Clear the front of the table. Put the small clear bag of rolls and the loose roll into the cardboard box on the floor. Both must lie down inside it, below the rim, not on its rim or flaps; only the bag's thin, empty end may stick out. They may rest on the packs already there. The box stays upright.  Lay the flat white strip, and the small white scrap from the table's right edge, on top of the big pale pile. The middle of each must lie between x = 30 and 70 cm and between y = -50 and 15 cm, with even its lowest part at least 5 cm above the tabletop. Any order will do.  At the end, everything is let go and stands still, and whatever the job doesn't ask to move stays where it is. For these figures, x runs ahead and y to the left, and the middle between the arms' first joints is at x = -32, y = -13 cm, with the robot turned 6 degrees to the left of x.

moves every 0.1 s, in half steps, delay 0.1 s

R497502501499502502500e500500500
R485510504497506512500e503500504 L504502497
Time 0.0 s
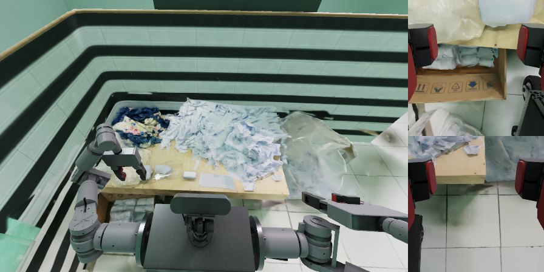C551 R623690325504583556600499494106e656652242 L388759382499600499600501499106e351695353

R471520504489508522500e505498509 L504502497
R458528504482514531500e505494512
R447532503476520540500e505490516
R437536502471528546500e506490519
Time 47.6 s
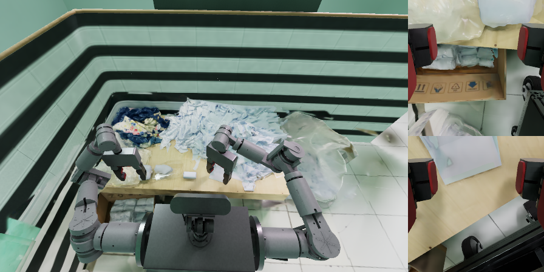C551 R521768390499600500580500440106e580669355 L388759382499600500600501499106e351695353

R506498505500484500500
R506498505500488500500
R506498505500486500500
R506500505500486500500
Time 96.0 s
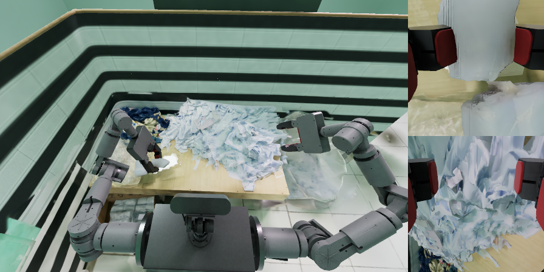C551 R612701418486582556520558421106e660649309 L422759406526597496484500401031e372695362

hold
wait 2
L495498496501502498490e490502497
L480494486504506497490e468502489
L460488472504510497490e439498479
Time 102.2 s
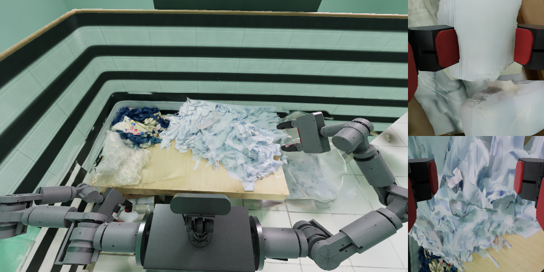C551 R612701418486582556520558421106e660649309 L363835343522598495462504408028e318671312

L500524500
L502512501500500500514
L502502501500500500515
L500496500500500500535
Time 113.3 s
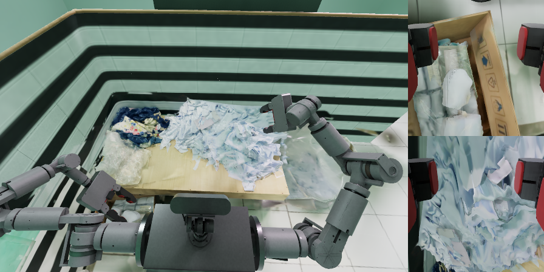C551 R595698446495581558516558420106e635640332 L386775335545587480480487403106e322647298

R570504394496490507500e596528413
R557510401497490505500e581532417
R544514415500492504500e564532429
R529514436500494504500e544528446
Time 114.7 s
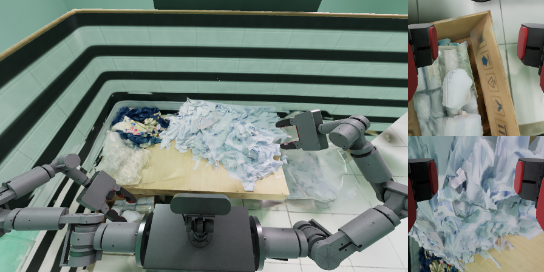C551 R610700423488582556520557420106e656647314 L386775335545587480480487403106e322647298

R446512614504512493500e418476591
R430520624504512491500e401484598
R420530623504512491500e384494599
R411538612504510491500e379504588
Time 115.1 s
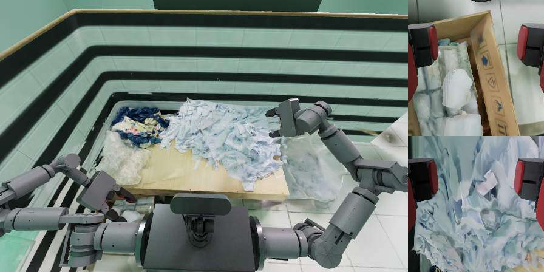C551 R599703447497581558515558420106e639643331 L386775335545587480480487403106e322647298

R409542596505506489500e383512574
R414538576506504492500e396518558
R430532552505504494500e418518540
R456520530e449512522
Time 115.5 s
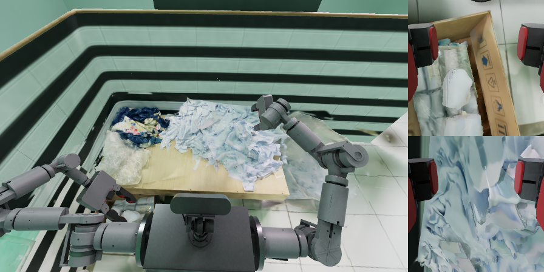C551 R581710465505579562515560422106e617645345 L386775335545587480480487403106e322647298

R483508512e480506508
R496502503
hold
hold
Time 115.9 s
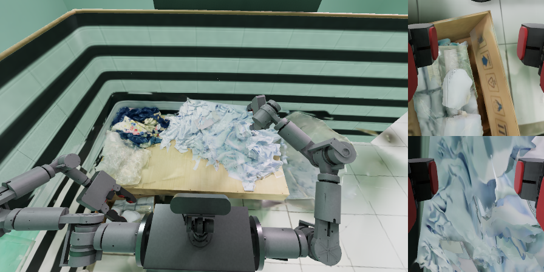C551 R577713468506578562515561422106e612646348 L386775335545587480480487403106e322647298

hold
R503506499
R503512499
R500514500
R500512500
R500506500501500498500
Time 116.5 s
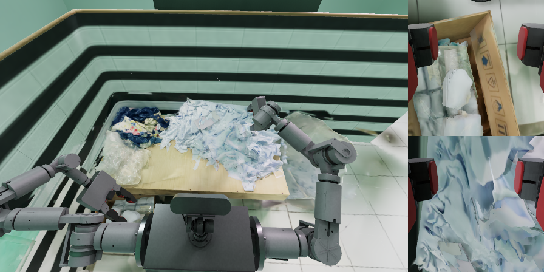C551 R577714467506578562515561422106e612647348 L386775335545587480480487403106e322647298

R502506501
R500508500
R500508500
R502508501
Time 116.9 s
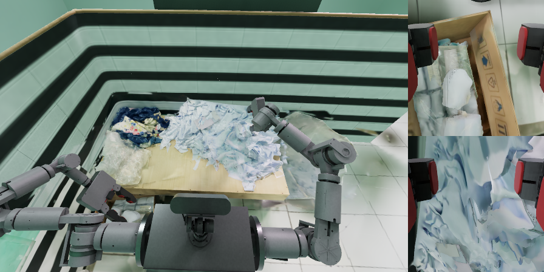C551 R577716467507578562515561422106e613647348 L386775335545587480480487403106e322647298

R500506500
R500506500
hold
R500504500
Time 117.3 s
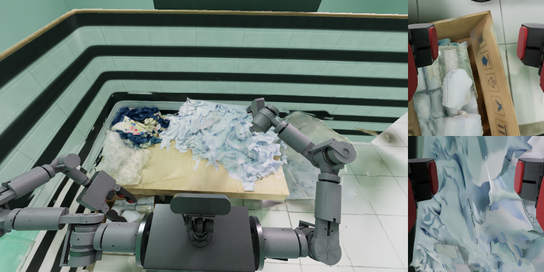C551 R577717467507578562515561422106e614648348 L386775335545587480480487403106e322647298

R500504500
R500504500
R500504500
R500504500
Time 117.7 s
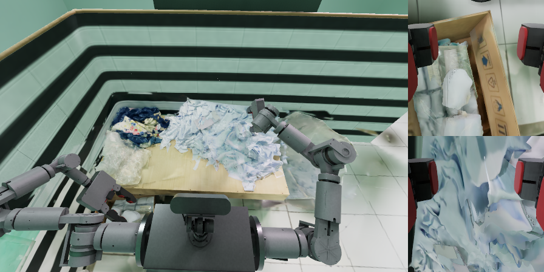C551 R578718467507578562515561422106e614648348 L386775335545587480480487403106e322647298

hold
R500504500
R499504502
R499504502
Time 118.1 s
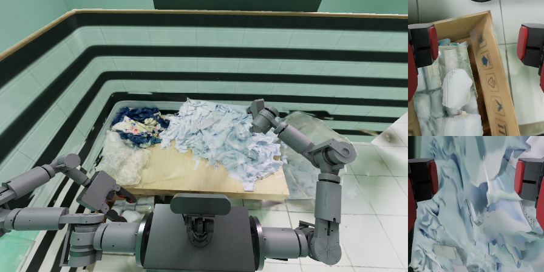C551 R578719467507578562515561422106e614649349 L386775335545587480480487403106e322647298

hold
R500504500
R500504500
hold
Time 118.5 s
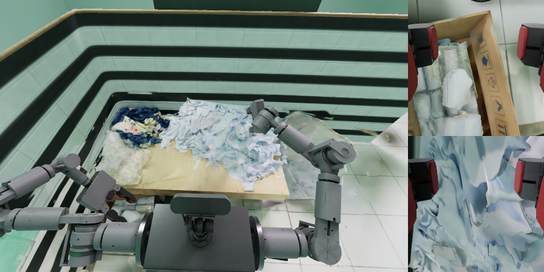C551 R577719468507578562515561422106e614649349 L386775335545587480480487403106e322647298

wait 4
R500502500
R498504499
R500504500
R500506500
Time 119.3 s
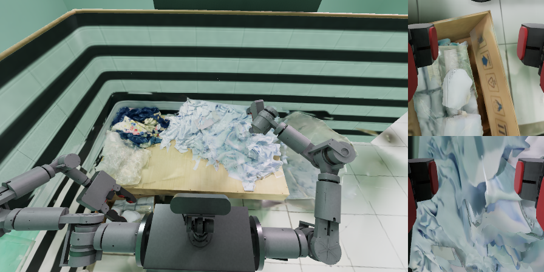C551 R577720468507578562515561422106e614649349 L386775335545587480480487403106e322647298

hold
hold
R500504500
hold
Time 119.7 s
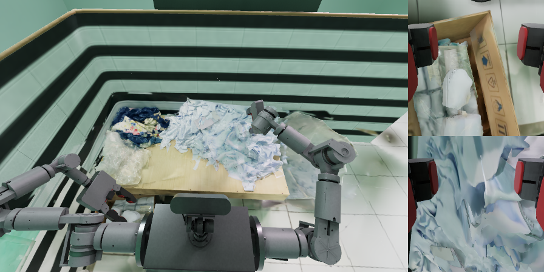C551 R577721468507578562515561422106e615650349 L386775335545587480480487403106e322647298

hold
hold
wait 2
R499500502499498502500
R497502501
